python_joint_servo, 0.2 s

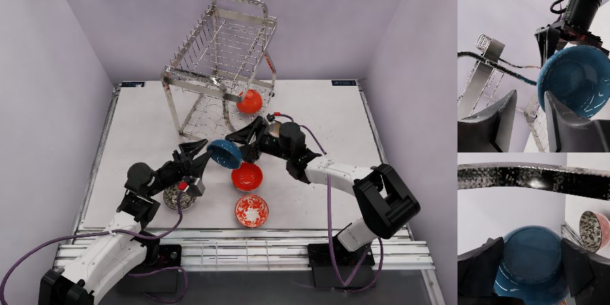R joints 35 88 45 34 -28 86, 295 35 231, 44 88 -15, -7 -14 -99, 70. L joints -25 41 22 29 38 52, 236 106 297, 45 -88 13, -42 -34 -84, 35. Camera -177 25 969, 51 2 -86, 0 -100 -3
right.servo_j([0.603, 1.537, 0.777, 0.601, -0.489, 1.501])
right.gripper.move(0.070)
left.servo_j([-0.440, 0.718, 0.383, 0.501, 0.657, 0.910])
left.gripper.move(0.035)

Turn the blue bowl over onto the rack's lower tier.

right.servo_j([0.517, 1.459, 0.756, 0.567, -0.591, 1.357])
right.gripper.move(0.057)
left.servo_j([-0.455, 0.683, 0.396, 0.262, 0.640, 1.045])
left.gripper.move(0.036)
